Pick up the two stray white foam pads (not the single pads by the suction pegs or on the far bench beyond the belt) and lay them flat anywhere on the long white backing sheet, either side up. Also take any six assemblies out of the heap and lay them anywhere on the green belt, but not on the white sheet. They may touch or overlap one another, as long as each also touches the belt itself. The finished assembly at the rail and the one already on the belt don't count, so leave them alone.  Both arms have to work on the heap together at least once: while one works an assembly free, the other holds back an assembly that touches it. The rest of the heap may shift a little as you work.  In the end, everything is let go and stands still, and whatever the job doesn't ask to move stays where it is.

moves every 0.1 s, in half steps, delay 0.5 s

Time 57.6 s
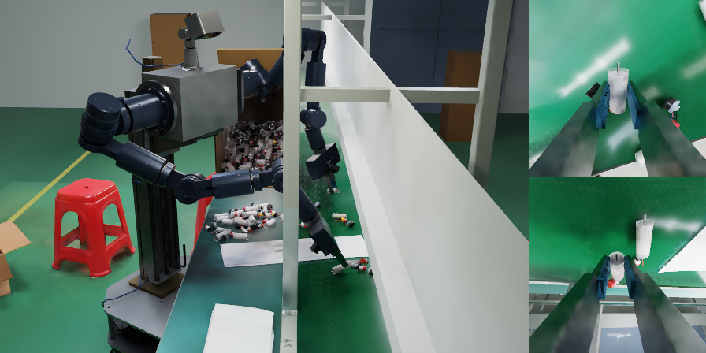C520 R558697608558582502495501600018e446644621 L566698754534594498443519420019e543556756

hold
hold
R500508500 L500508500
R500516500 L500514500
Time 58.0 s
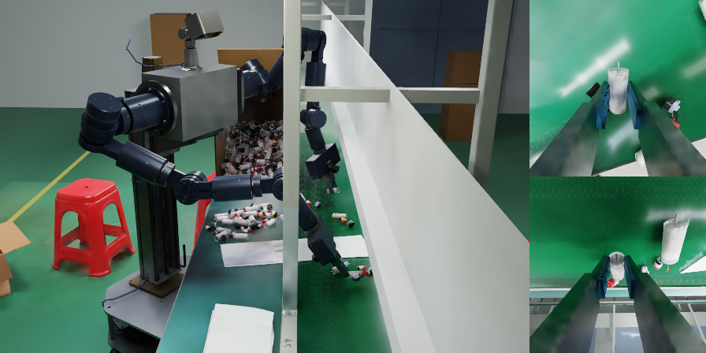C520 R558701603558581497505500600018e446644622 L566698754534594498443519420019e543556756

R500518500 L498516501
R500518500 L500518500
R500512500 L500514500
R500508500 L498508501
R500504500500500500514 L500502500500498500514
R500500500500500500513 L500500500500498500512
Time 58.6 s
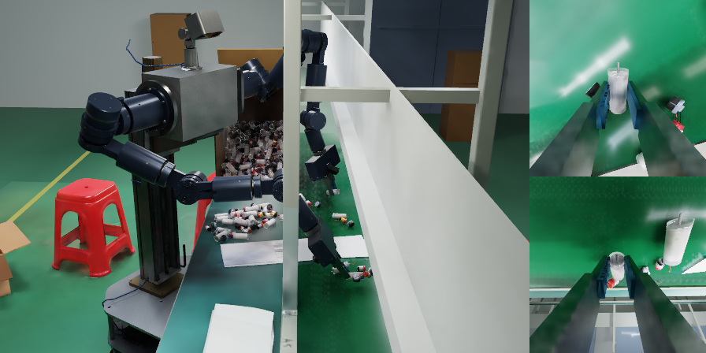C520 R559702602559581497505500600018e446644622 L566700755534594498443519420019e545558756

Re497498488
Re495498486
R496476501 L497472499
R497448502 L496448501
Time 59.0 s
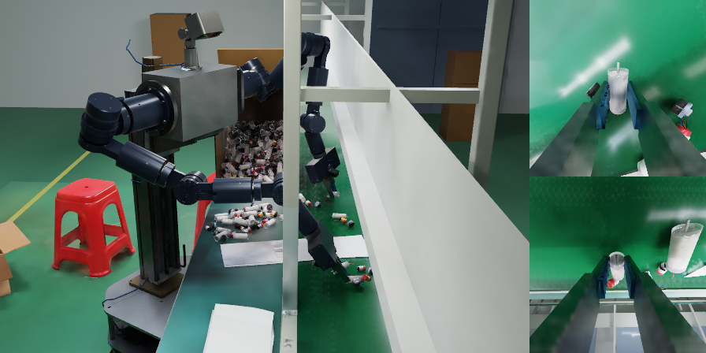C520 R559705602558581497506500600026e446644622 L566702755534594498443519420028e546560756

R487444516 L480442499
R475444527 L462442501
R483470521 L478466500
R497494509 L497490499e498492508
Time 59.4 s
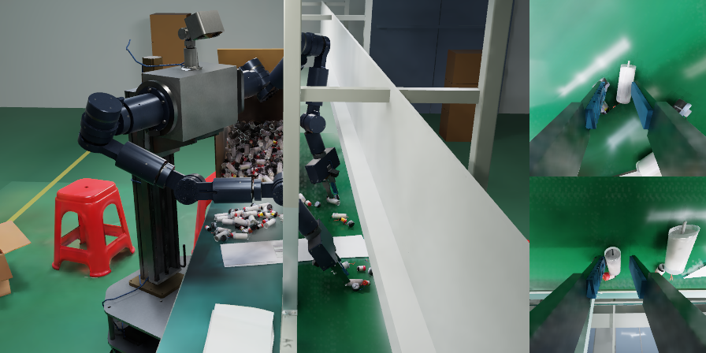C520 R558703604558581497505500600031e445644621 L565701755534594499444519420031e544557756

R500502507 Le507500507
R500502507
R500502507
R500502507
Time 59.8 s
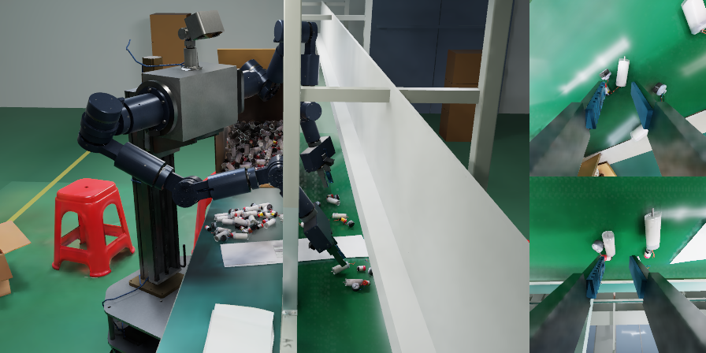C520 R555691606559581497505500600031e444646621 L560690755534594498444519420031e535548756

R499502503
hold
hold
hold
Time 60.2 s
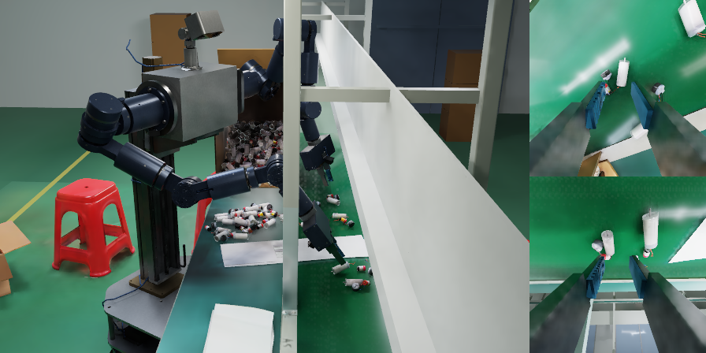C520 R555692606559581497505500600031e444646621 L561690755534594498444519420031e535547757

L495502496498496501500e499502498
L482506491495488503500e499504496
L464510483493478507500e501506494
L451514477488468511500e502508492
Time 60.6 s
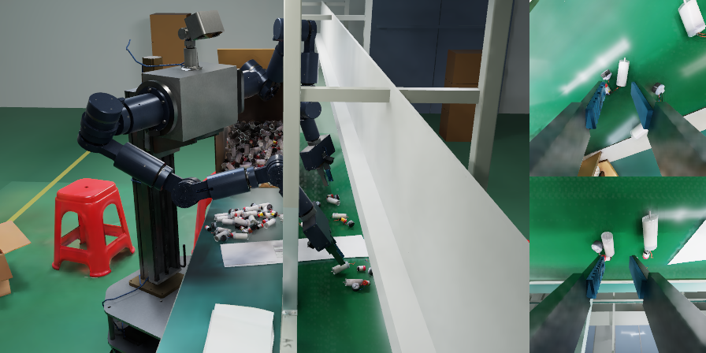C520 R555692606558581497505500600031e444646620 L561690755534594498444519420031e535547757

L436514473485458513500e502510489
L423514472487454516500e502510489
L412514473488448518500e502512489
L406512474489446519500e503512486
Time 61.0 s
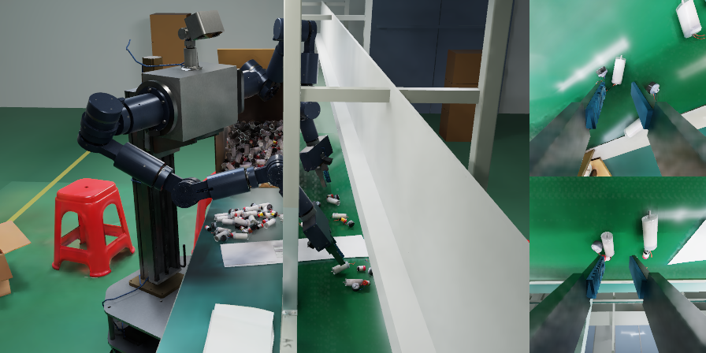C520 R555692606558581497505500600031e444646620 L556691753532595498451515414031e535548756

L403508478492446520500e501512487
L404502483495448518500e501512487
L406500489498452518500e499510488
L418498493500456517500e501510490
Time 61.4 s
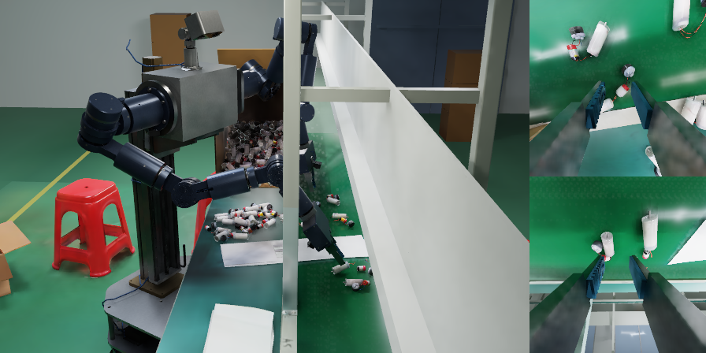C520 R555692606558581497505500600031e444646620 L540694747521598497485501401031e536550754

L430496496502464513500e500508493
L448496499501474509500e500506493
L470496498501484504500e501502497
L490498499e500500500
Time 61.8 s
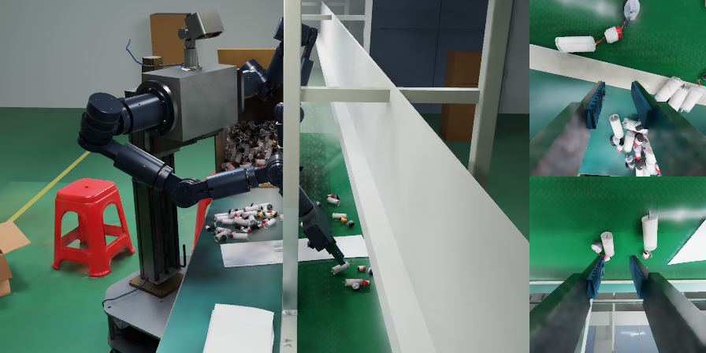C520 R555692606558581497505500600031e444646620 L519695743508600499526497404031e536552752

hold
hold
hold
hold
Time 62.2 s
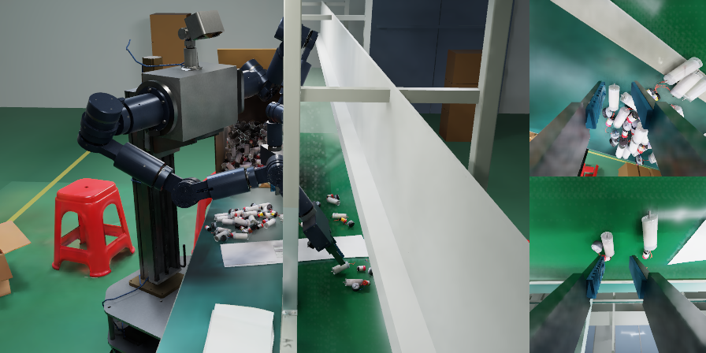C520 R555692606558581497505500600031e444646620 L508694743501600500546500411031e536554750

R497500509503500501500e500500500
R487498538508500504500e499502506
R473496571512502511500e499504510
R457494604516502516500e500504514
R436494630519500521500e498508518
R412498646518500527500e497508521
R390500651512498533500e497508524
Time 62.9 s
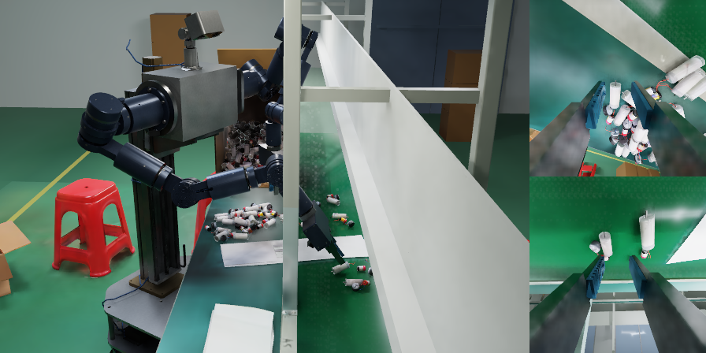C520 R554692609557582499506498600031e443647621 L508694743501600500546500411031e536554750

R369502646507494536500e496508527
R355502632502494535500e496510527
R345502609495494535500e493510526
R347500581488492532500e495508525
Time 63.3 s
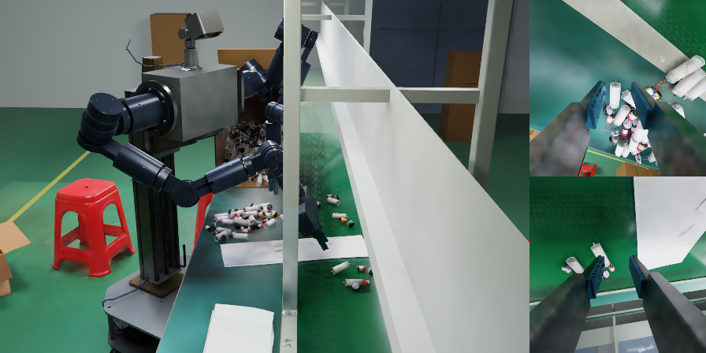C520 R540690636544589509510485598031e443648624 L508694743501600500546500411031e536554750

R364498556485490527500e496506522
R387498533485492520500e496506519
R417496517487494513500e495506513
R454498507493496507500e498502508
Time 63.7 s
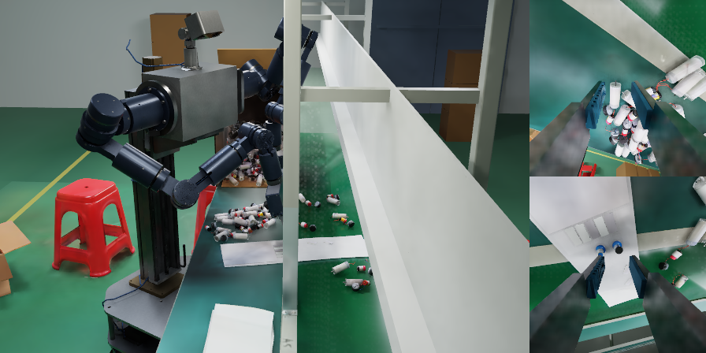C520 R513690662521597512511485598031e442649629 L508694743501600500546500411031e536554750

R484500501e499500503
hold
hold
hold
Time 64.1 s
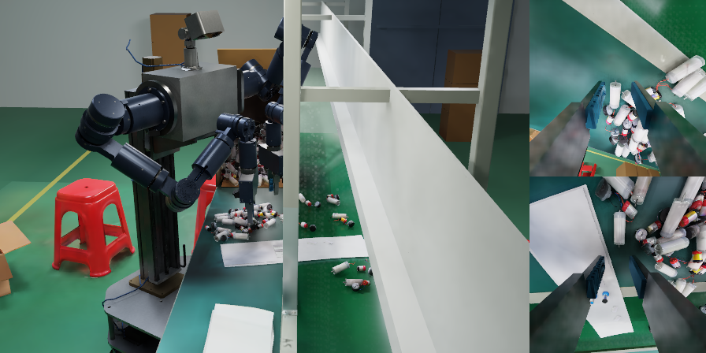C520 R484690673501600501508498600031e441650633 L508694743501600500546500411031e536554750

hold
R498502504 L500504500500502500500
R494506506 L498508501
R493506504e507490478 L498510501500504500500
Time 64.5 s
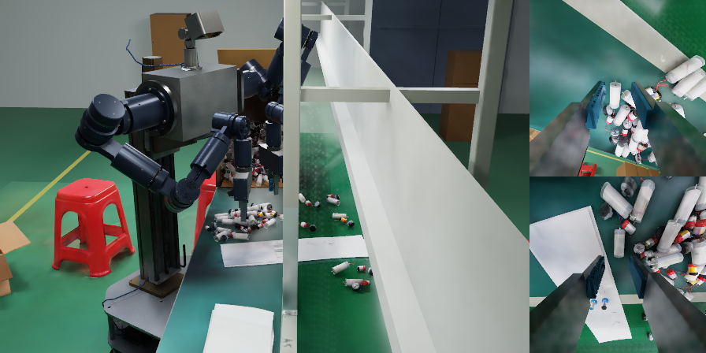C520 R482690673500600501507499600031e441651634 L508694743501600500546500411031e536554750

R493506504500502500500e512484471 L500510500
R498510501 L500510500500504500500
R500516500 L498512501
R500518500 L498512501500504500500
R502518499e504490478 L498510501e513514498
R502518499e505488475 L498510501500504500500e517516500
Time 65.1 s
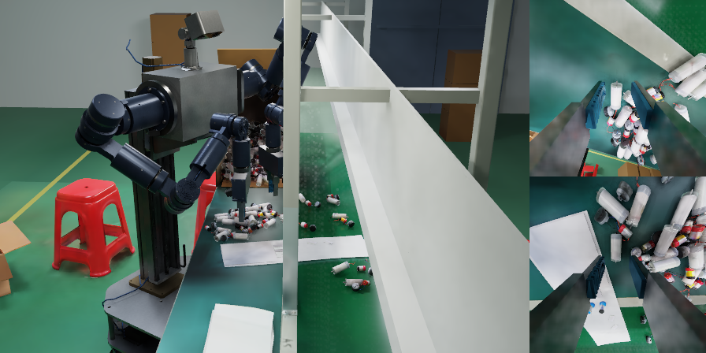C520 R480691675500600501508499600031e441650632 L507696743501600500544500410031e535555748

R501518497 L500510500
R500516500 L500510500
R500516500 L498510501
R500518500 L498510501
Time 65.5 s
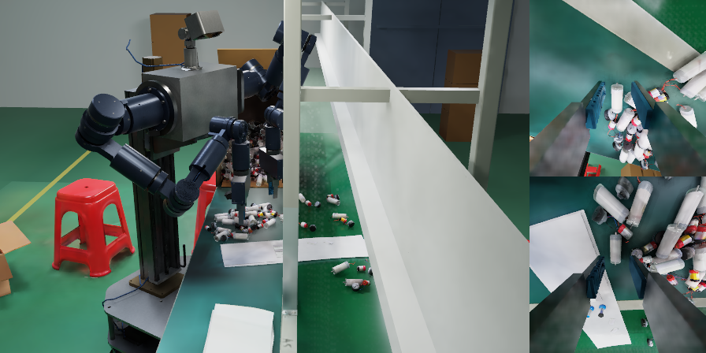C520 R480695676500600501508499600031e441650630 L507699743501600501542500409031e535558746

R500518500 L500510500e514516500
R500518500e499498491 L500510500e518518502
R500516500e501496490 L498510501
R502510499 L498506501
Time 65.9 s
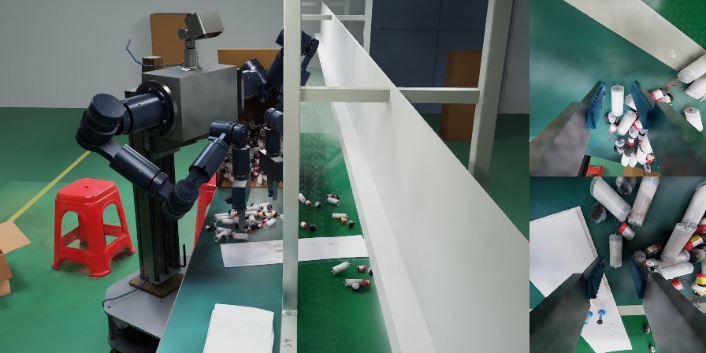C520 R480698675500600501508499600031e441650627 L507700743501600500541500409031e537561746

R502506499 L500506500
R500506500 L500508500
R500508500 L500508500e517516503
R500508500 L500508500e519518504
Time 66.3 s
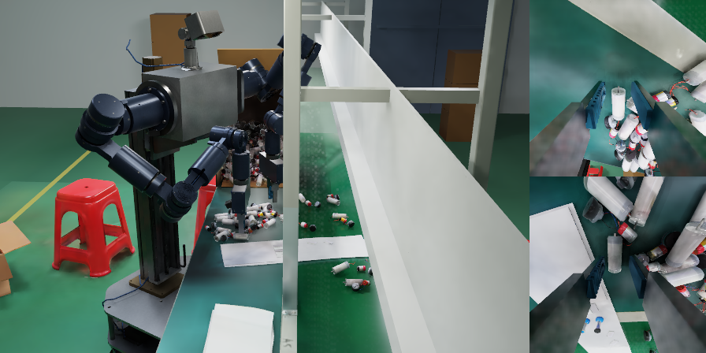C520 R480702676500600501507499600031e440651626 L507702743501600500540500409031e538563745

R500506500 L500510500
R500506500 L500510500
R500508500 L500508500
R500508500 L500508500
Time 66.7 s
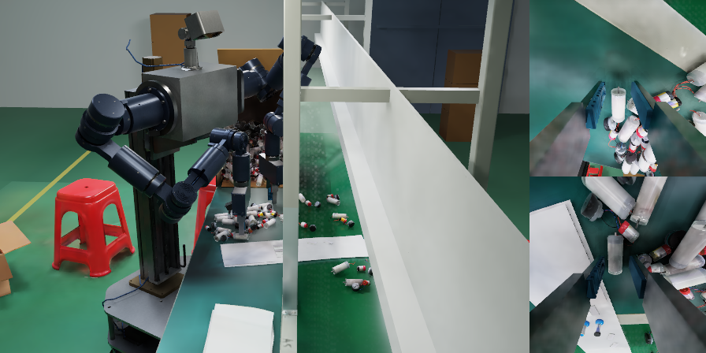C520 R481703675500600501508499600031e440651625 L507704743501600500541500409031e539565744

L500504500
R500502500 L500504500e514512507
R500504500 L500506500e516516506
R500506500 L497506499
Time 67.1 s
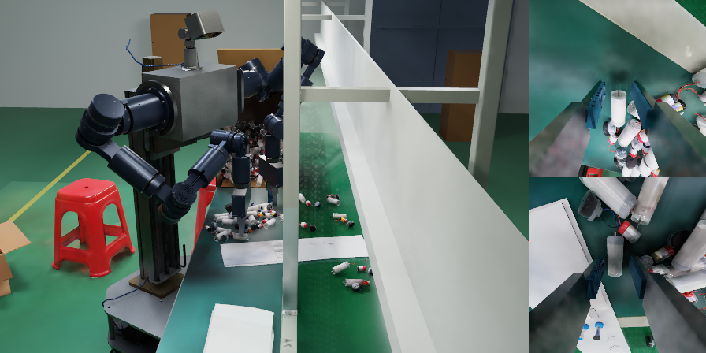C520 R480705675500600501508499600031e440651625 L506706743500600500540500409031e541568744

R502504499 L497504499
R502502499 L496502498
R500502500 L496502498
R500504500 L496502498
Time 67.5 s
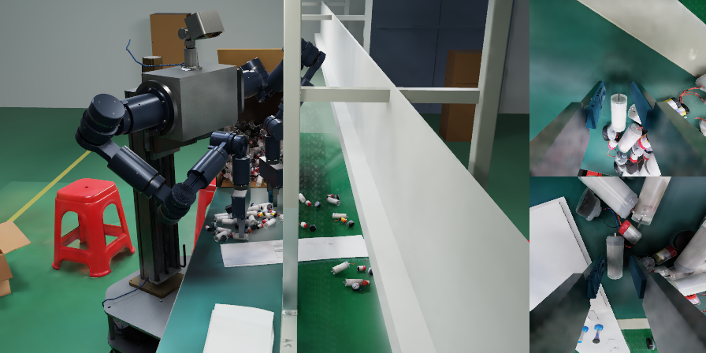C520 R480706675500600501508499600031e439651625 L507707743501600500541500409031e542570744

L496502498
Re506494494 Le511508505
R500502500e506494494 L497500499e511508505
R502502499 L496500498
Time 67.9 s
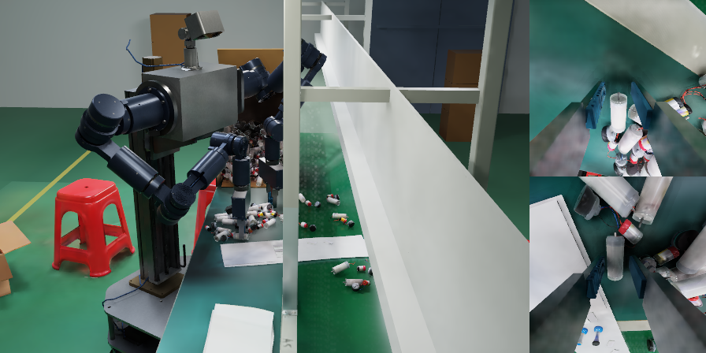C520 R480706675500600501508499600031e439652625 L506708743501600500541500409031e543572744

R500504500 L496500498
R500504500 L496500498
L496500498
hold
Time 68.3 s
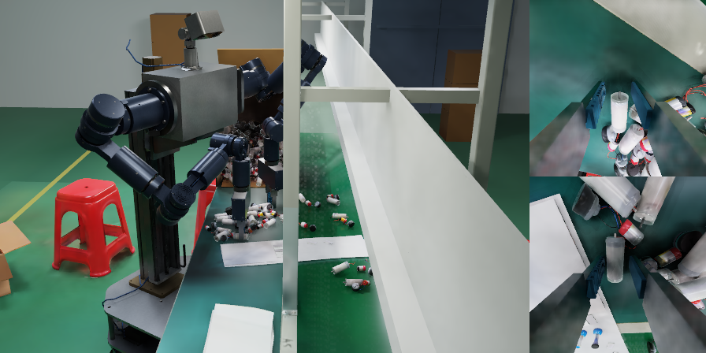C520 R480707675500600501508499600031e439652625 L506708743501600500541500409031e543573744

R500502500500500500480 L499500498500500500480
R500502500500500500480 L500500500500500500479
R500502500500500500492 L500500500500500500492
R500502500500500500492 L500500500500500500492
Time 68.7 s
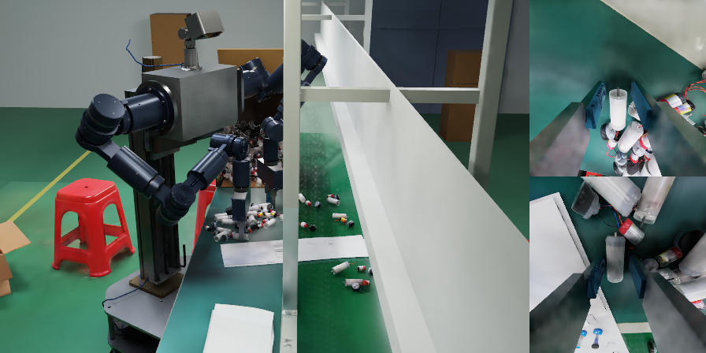C520 R481707675500600501508499600031e439651624 L505708742501600500540500409031e543573744

R500500500500500500492 L500500500500500500492
hold
hold
hold
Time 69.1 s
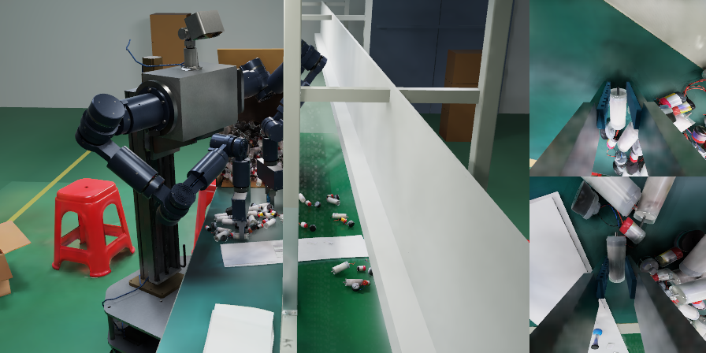C520 R481708675500600501507499600019e439651624 L505708742501600500541500409019e543573743

hold
R500496500 L500488500
R498490501 L500476500
R498488501 L502472499
R500488500 L502472499
R500488500 L500474500
R500490500 L506476498
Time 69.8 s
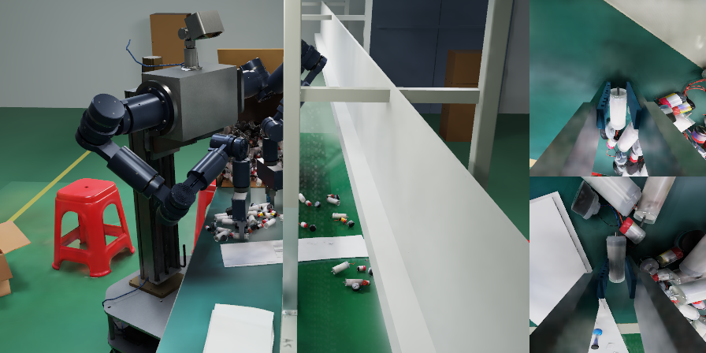C520 R481708675500600501507499600018e439651624 L504708742500600501541500409019e543572744

R500490500 L509474496
R500490500 L509474496e488462515
R501492502 L511476495e484460516
R501492502 L513474494
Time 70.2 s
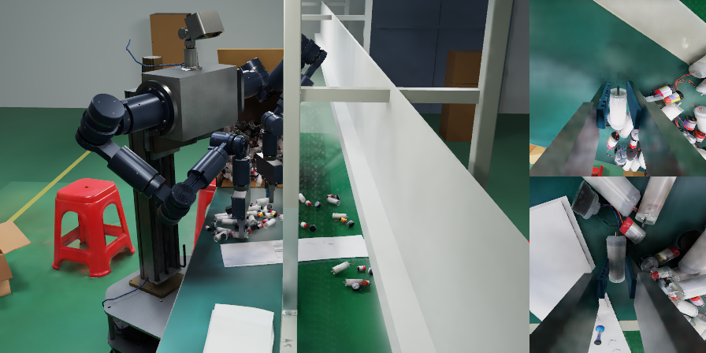C520 R480705675500600500508500600018e440651624 L504702742500600500541500409019e543567747

R500490500 L511474495
R500492500 L509478496
R500492500 L513480494e495474518
R501492497 L516480492e495474521
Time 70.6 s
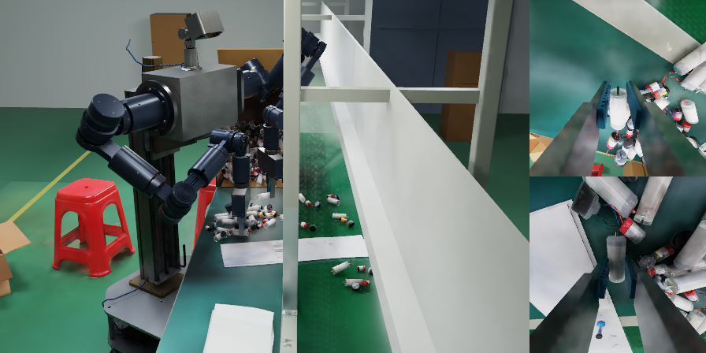C520 R480703675500600500508500600018e440650624 L506696741500600500540500408019e543561751

R502492499 L519480492
R502490499 L519480492
R502490499 L518480490
R502492499 L519480492
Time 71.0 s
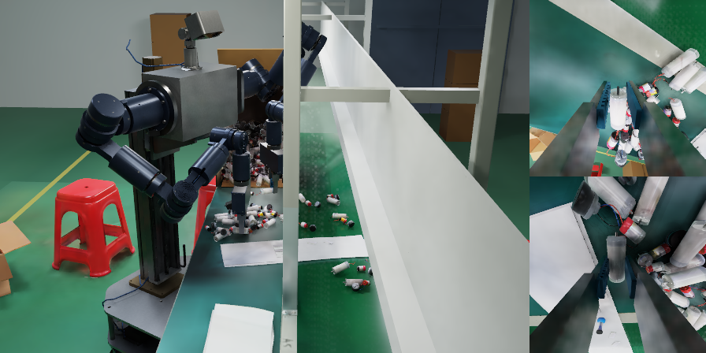C520 R480702675500600500508500600018e441649625 L508692741500600501540500408019e544557755

R502492499 L517482493e500482522
R502492496 L517482493e496480519
R502490496 L519480492
R503490498 L518480490
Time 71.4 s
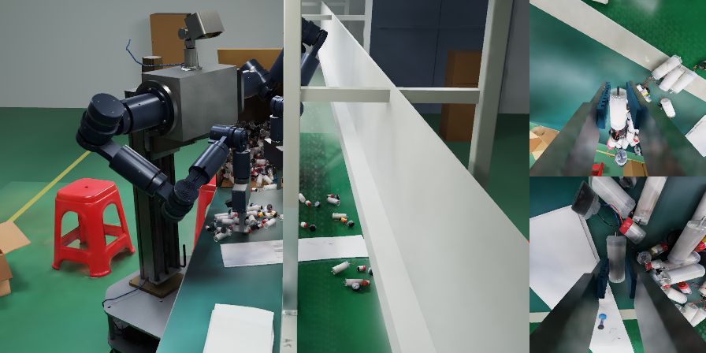C520 R481699674500600500508500600018e442648624 L512687739500600501540500408019e545553760

R503492498 L517480493
R502492496 L517482493
R502492496 L514484493
R503494498 L513484494e496488515
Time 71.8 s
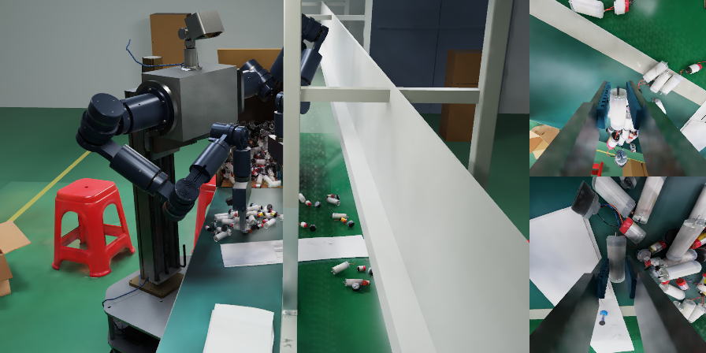C520 R481698674500600500508500600018e442648624 L515684738500600501540501408019e546550764

R503494498 L513486494e493486512
R501494497 L511488495
R502494499 L511490498
R502494499 L509490496
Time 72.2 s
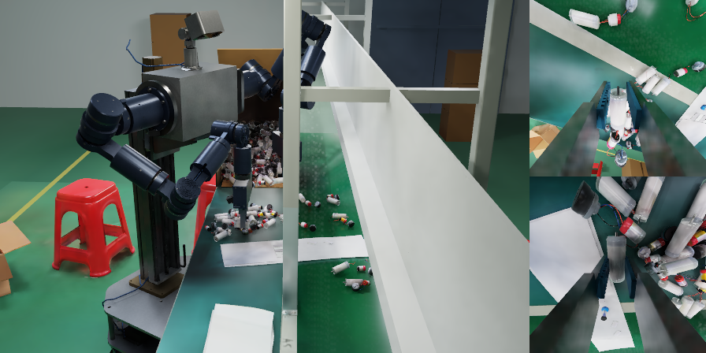C520 R482696673500600500508500600018e443647624 L520679736500600501540500408019e548549770

R502496499 L508490497
R503496498 L508492497
R502496499 L507492496
R502496499 L505494497
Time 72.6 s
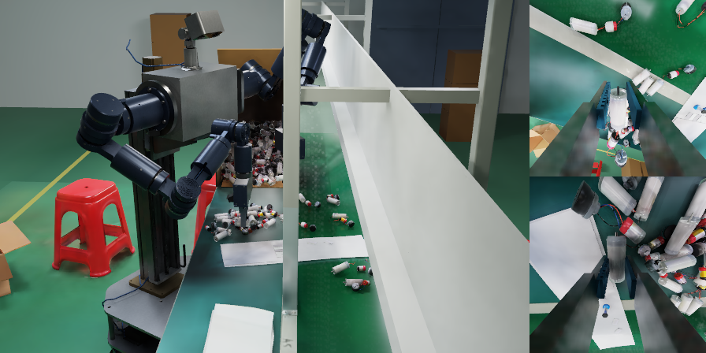C520 R482694673500600501508499600018e444646624 L522677735500600501540500408019e549548772

L506494498
R499498498 L506494498e492490503
R499498498 L503494498e491490501
R502498499 L503496498
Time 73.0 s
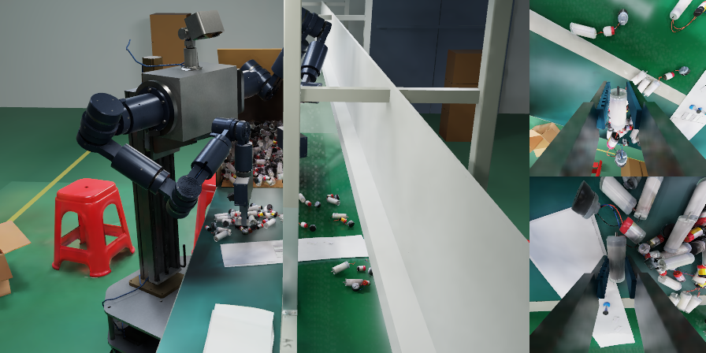C520 R483693672500600501508499600018e444645624 L524675734500600501540500408019e549547774

L503496498
R500498500 L503496498
R500498500 L503496498
R502498499 L502496499
